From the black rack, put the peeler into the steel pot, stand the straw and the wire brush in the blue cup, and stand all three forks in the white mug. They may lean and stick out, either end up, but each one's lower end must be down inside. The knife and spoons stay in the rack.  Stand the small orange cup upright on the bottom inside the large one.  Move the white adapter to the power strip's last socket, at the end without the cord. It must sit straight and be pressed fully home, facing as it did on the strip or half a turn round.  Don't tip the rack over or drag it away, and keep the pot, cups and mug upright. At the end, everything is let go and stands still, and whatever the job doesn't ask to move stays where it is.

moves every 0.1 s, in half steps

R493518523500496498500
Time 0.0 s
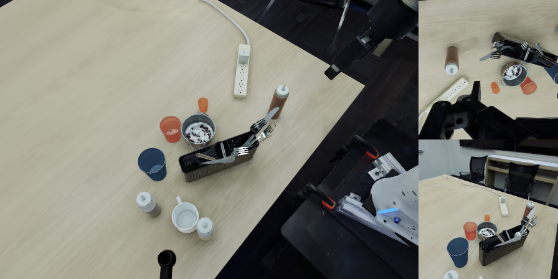C564 R565614345472596500427479434088e676561269

R487536546501492496500
R482550567501488496500
R478560582503484493500
R477564588503482491500
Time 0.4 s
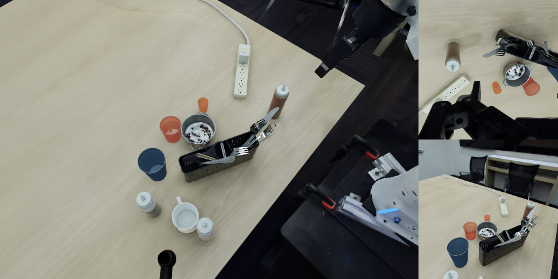C564 R563621352473596499430480431088e671557273

R477562588503482491500
R475558589503482491460
R473554589505482493460
R471550589505482493462
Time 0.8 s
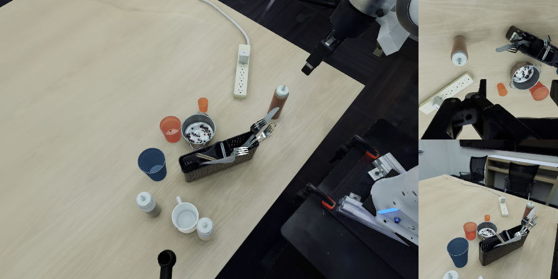C564 R560631363476597498435483426070e662551282

R471552589505482491471
R469552592505482491481
R469552590503482491491
R467554592503480491500
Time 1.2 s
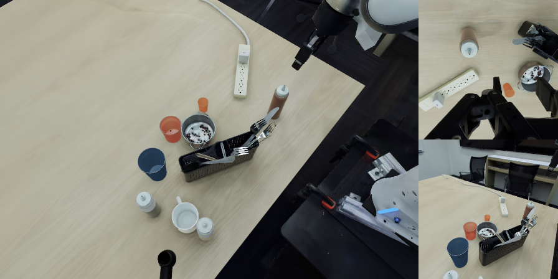C564 R557640374479598498440485422046e652547292

R467556592503480491500
R467556592505480491500
R467556592505482493500
R467556592505482493500
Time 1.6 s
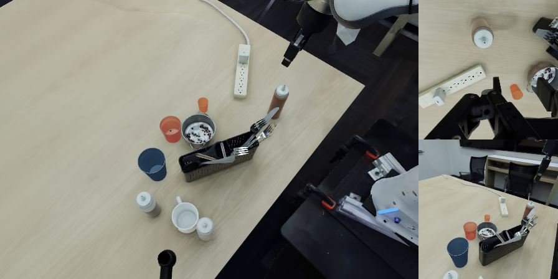C564 R554649385482598497446488417047e641546302

R467556592505482493500
R465556592503480493500
R463558591503480493500
R461558591503482493500
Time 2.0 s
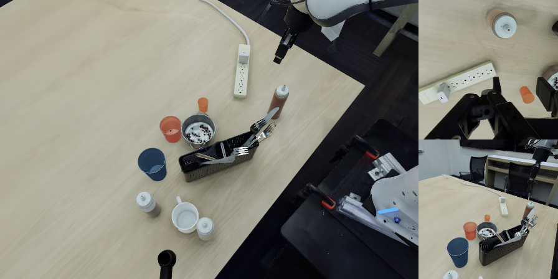C564 R551658395486599497452491413047e631547312

R461558591503482493500
R461558593503482495500
R463556592503482495500
R466558594501484496500
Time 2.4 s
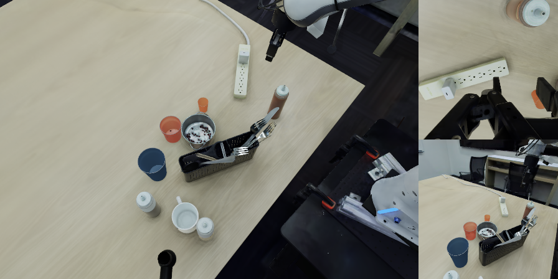C564 R548667406490600498459494409047e620551322

R466558596502484498500
R466558596502484498500
R466560596502484498500
R464562596502484498500
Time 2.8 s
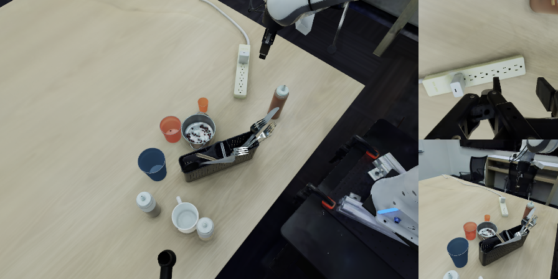C564 R545676417494600498466496406047e611557331

R463560592502484498500
R461562593502484498500
R461564591500482498500
R461562589500482498500
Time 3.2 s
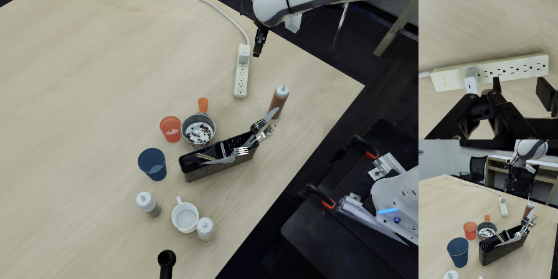C564 R541685428497600500473499404047e603566340

R461564589500482498500
R464560582500484498500
R469554573497486496500
R473544563497488496500
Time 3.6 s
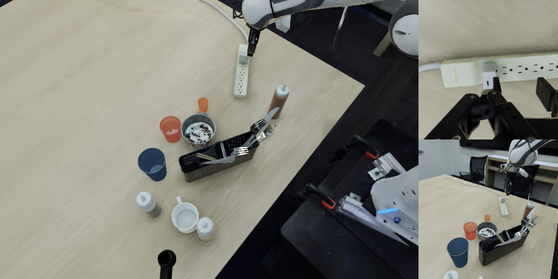C564 R538695438498600501479500402047e597576347

R479528548498490498500
R484520541498490498500
R487516534498492498500
R491514532498492498500
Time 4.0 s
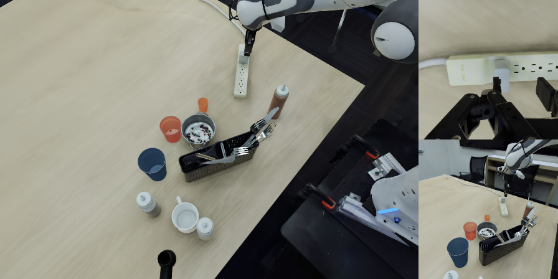C564 R536699442499600501481501402047e595582351

R492514529498492498500
R494512527498492498500
R494512525498492498500
R496510525498492498500
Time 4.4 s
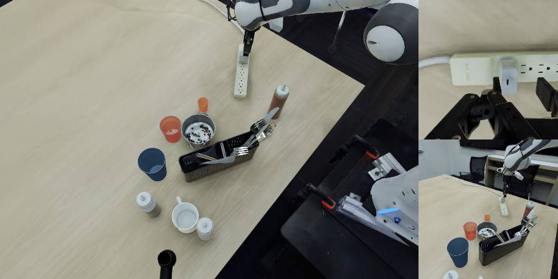C564 R536702445500600501483501401047e594585353

R496510525498494498500
R497506521498494498500
R496502517
R498498512
